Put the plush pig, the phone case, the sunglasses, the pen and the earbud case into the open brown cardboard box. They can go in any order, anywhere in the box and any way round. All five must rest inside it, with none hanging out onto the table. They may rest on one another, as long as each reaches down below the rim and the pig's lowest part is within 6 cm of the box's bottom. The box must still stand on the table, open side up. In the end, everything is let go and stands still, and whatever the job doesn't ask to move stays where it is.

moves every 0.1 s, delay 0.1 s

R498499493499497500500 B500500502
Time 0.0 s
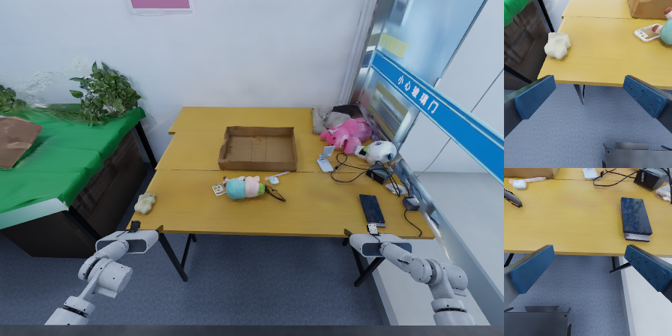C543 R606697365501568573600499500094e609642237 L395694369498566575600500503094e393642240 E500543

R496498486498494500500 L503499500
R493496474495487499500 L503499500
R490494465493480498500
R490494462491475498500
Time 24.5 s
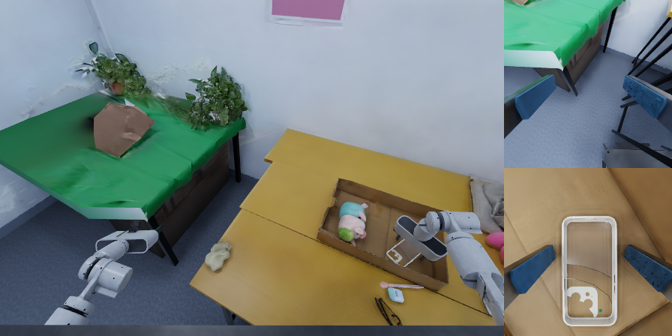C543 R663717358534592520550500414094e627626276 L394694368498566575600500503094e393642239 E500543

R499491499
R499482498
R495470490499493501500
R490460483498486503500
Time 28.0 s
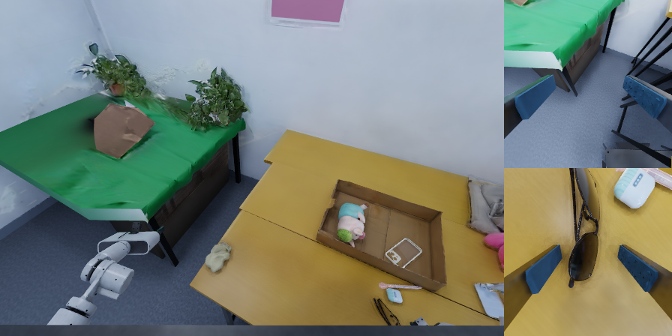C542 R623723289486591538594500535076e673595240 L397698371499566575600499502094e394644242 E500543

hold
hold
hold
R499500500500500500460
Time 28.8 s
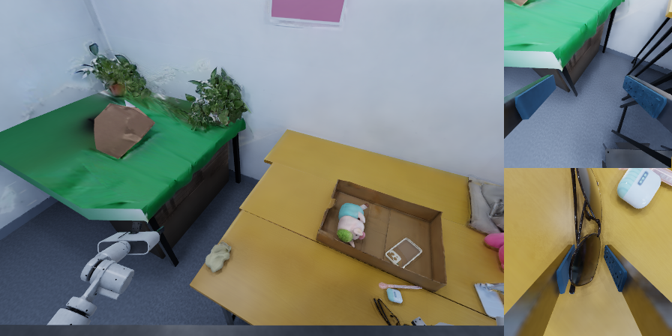C542 R622724290486591539593500536025e673596241 L397698371499566575600499502094e394644242 E500543

R500500500500500500476
R500499500500500500479
R500499500500500500479
R500500500500500500479
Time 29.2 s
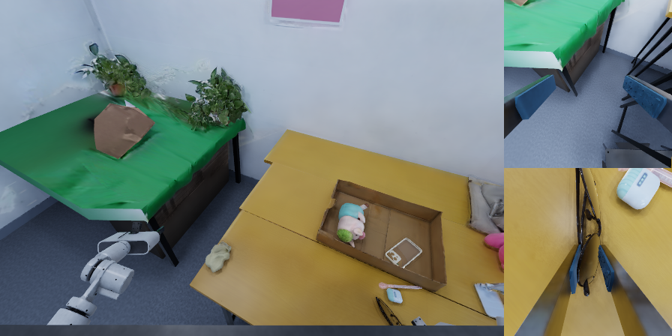C542 R622723290486591539593500536022e674595241 L397698371499566575600499502094e394644242 E500543

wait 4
R500491501
R500483502
R503471509
R505461517
R509459531
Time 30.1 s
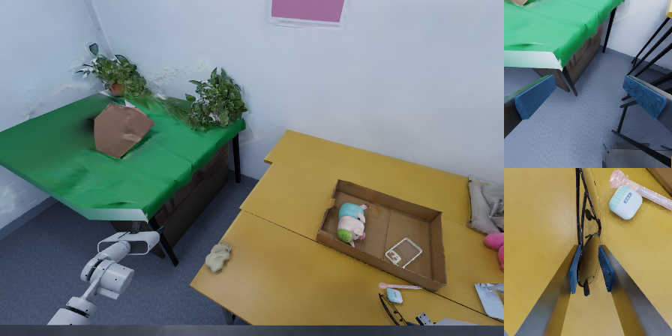C542 R623712293486591538594500535022e676588243 L397698371499566575600499502094e394644242 E500543

R512460542
R513466549500503500490
R513471555500505500490
R514477556500514500490
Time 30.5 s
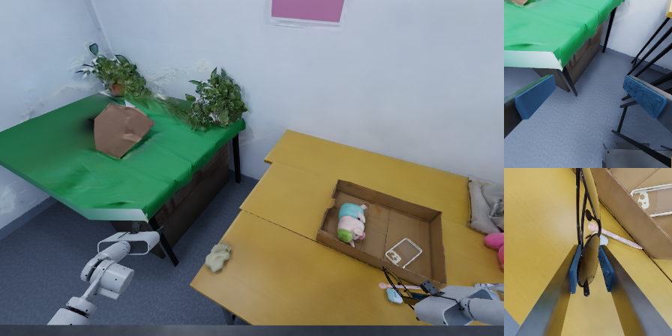C542 R628698313487592538594499534022e678580250 L397698371499566575600499502094e394644242 E500543

R514480558500522501490
R513483557500525500490
R513483558500528500490
R513485558501527500490
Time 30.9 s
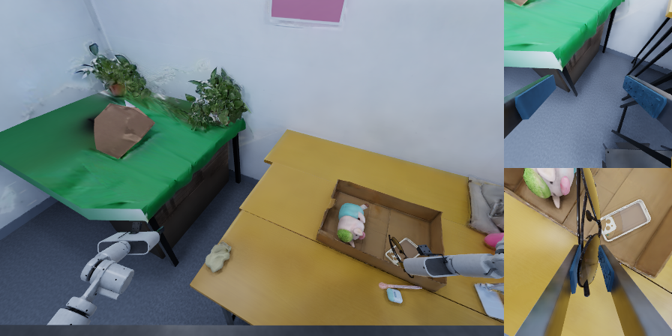C542 R635691337502592539600499496022e673586260 L397698371499566575600499502094e394644242 E500543

R513488557501527500490
R512498557500522500490
R511506558500518501490
R508523549500510501490
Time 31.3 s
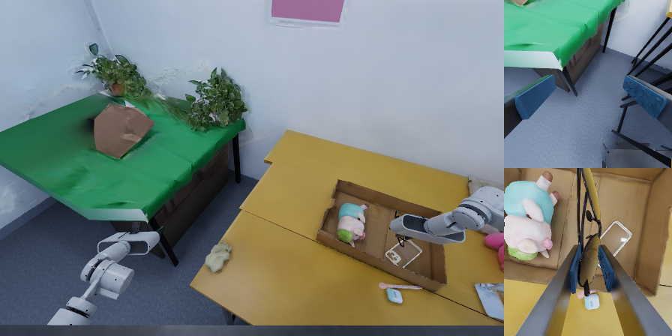C542 R642690362516592536592500461022e662597274 L397698371499566575600500502094e394644242 E500543

R506538542
R504548529
R502553518
R500546509
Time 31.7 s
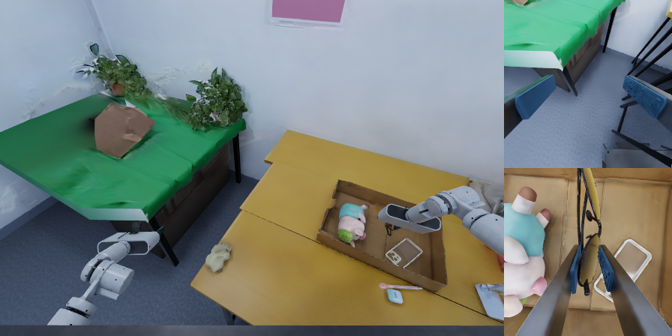C542 R645709376517592536591499459022e647606285 L396698371499566575600500502094e394644242 E500543

R497537503
R499523501
R498514501
R499506500
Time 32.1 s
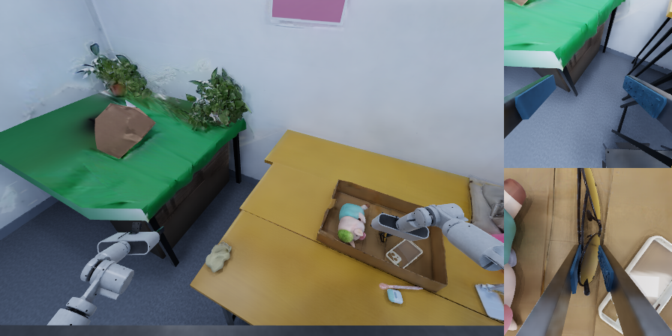C542 R645721376517592536591499459021e638611288 L397698371499566575600500502094e394644242 E500543

hold
hold
hold
hold
R500499500500500500540
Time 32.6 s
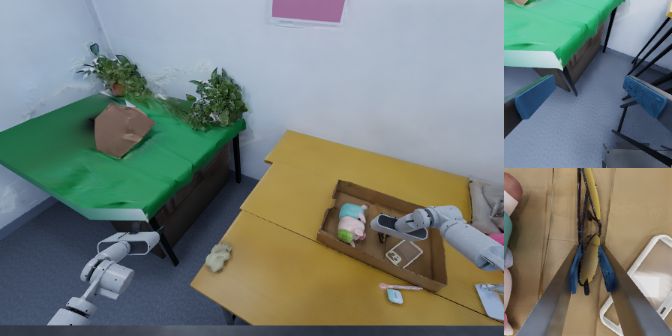C542 R645721376517592536591499459021e637612289 L397698371499566575600500502094e394644242 E500543

R500499500500500500540
R500499501500500500540
R501499501500500500533
R500492499500500500520
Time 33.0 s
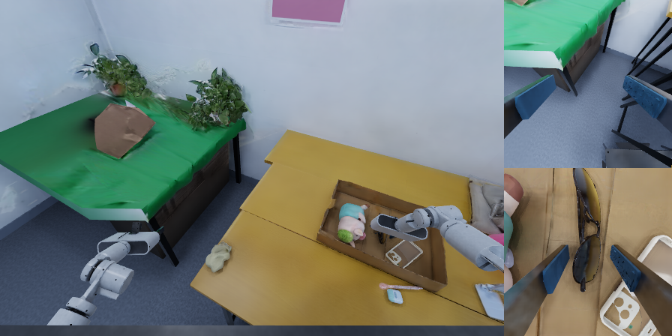C542 R645721376516592536591500459068e638611288 L397698371499566575600500502094e394644242 E500543

R499484498500499500506
R499472489498498500500
R497464480497498501500
R495466466495497502500
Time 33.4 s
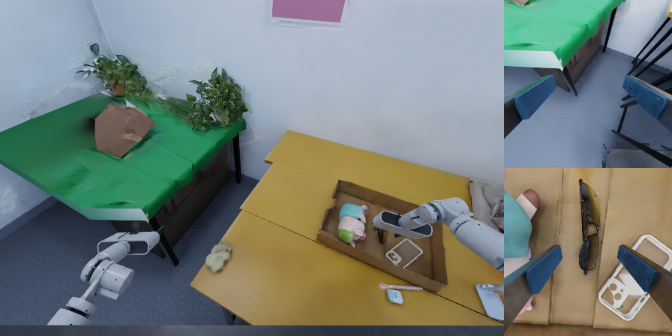C542 R644710372515593535592500461075e647607283 L397698371499566575600499502094e394644242 E500543

R492471453493496502500
R491478447491494502500
R491484444491494503500
R490489443491495503500e522488475
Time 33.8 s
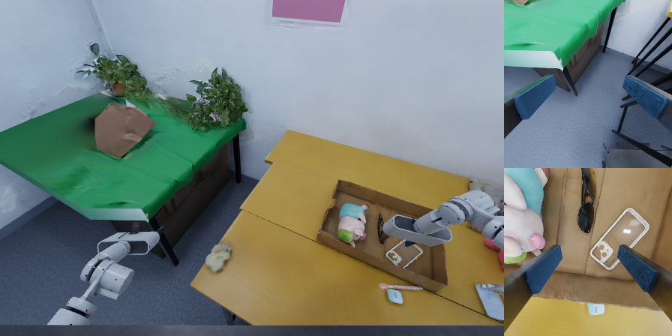C542 R638699351508597525595501468075e661600274 L397698371499566575600500502094e394644242 E500543

R489493442491494502500e518491477
R488499442492495502500
R489503443493496502500
R491514453495497501500
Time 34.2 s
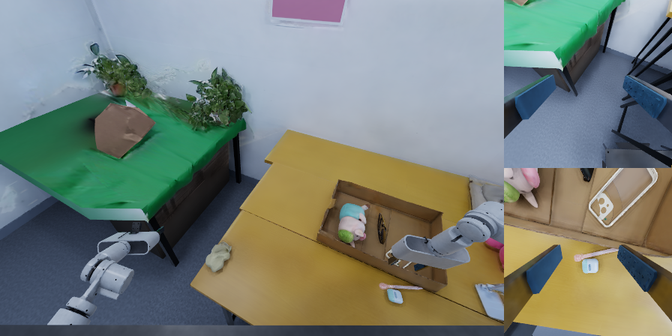C542 R632698326503599513597500475075e667596265 L397698371499566575600500502094e394644242 E500543

R493523463496498500500
R495522479
R498518493
R499509498
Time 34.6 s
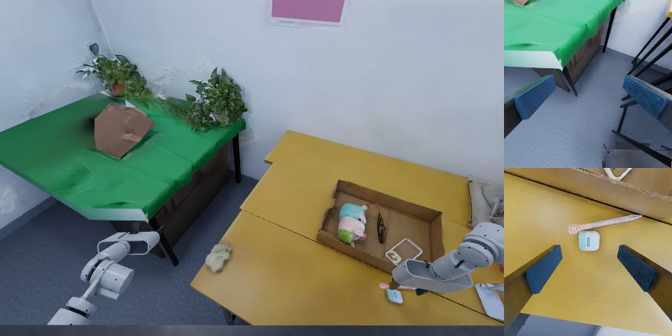C542 R630707315502600509597500477075e668597261 L397698371499566575600500502094e394644242 E500543

hold
hold
hold
R500506501505499499500
R500512500509499498500
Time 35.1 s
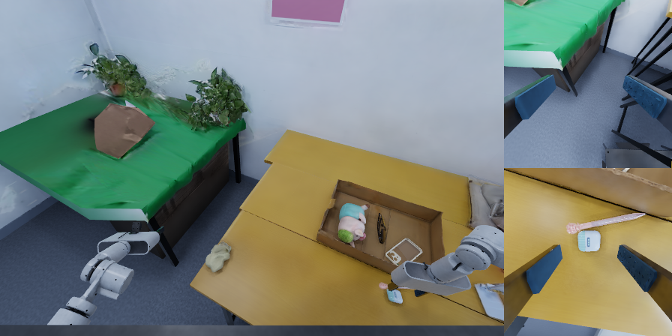C542 R630709316503599513597500477075e668599259 L397698371499566575600500502094e394644242 E500543

R501519499517499497500
R501523499524498495500
R502523497516497496500
R500523495506498498500
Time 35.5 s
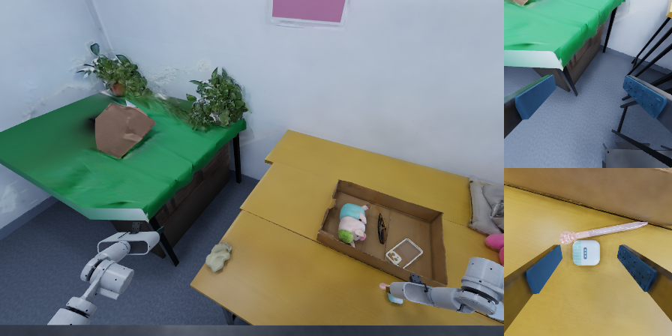C542 R630718313507593537598501479075e668603251 L397698372499566575600500502094e394644242 E500543

R499516499
R499511500
R500505500
hold
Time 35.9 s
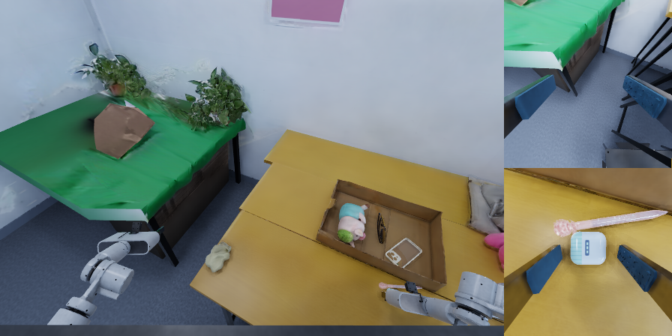C542 R630723314508592539598500479075e666607249 L397698371499566575600500502094e394644242 E500543

hold
hold
R500499501500500500460
R500500500500500500460
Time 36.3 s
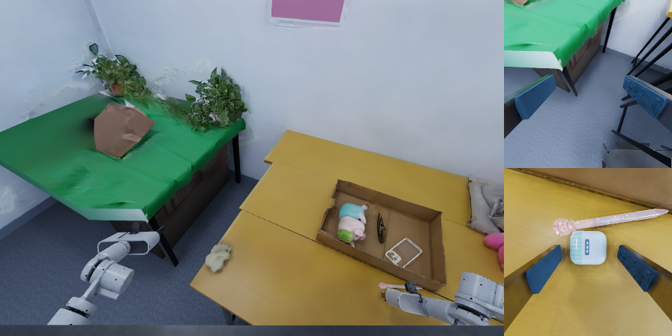C542 R630723314508592539598500479064e666607249 L397698371499566575600500502094e394644242 E500543

R500500500500500500460
R500499501500500500460
R500499500500500500460
R500500500500500500460
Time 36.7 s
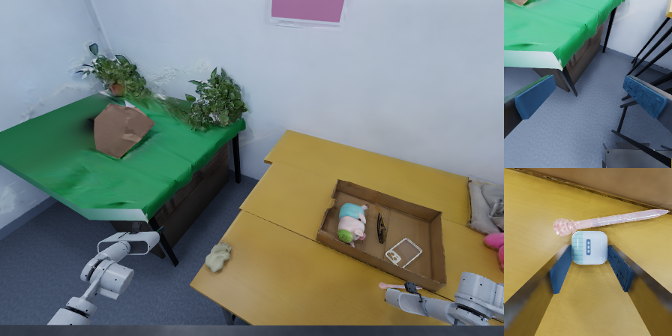C542 R630723314508592539598500479046e666607249 L397698371499566575600500502094e394644242 E500543

R500500500500500500460
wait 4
R500491500
R500483501
R501469505500497500490
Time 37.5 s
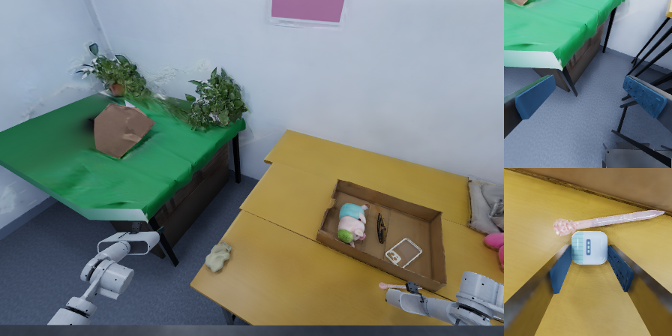C542 R630720314508592539598500479046e668604249 L397698371499566575600500502094e394644242 E500543

R501456508500495500490
R503452520501492500490
R504453532501490500490
R503468546500490500490
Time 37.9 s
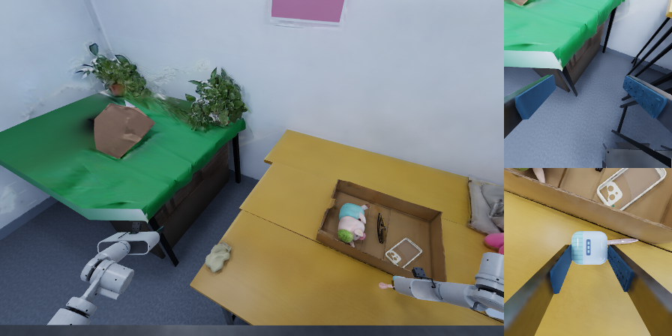C542 R630701323503591540600500492046e672595254 L397698371499566575600500502094e394644242 E500543

R504483556500489500490
R502498560501489501490
R501510560501489501490
R500526550500490501490
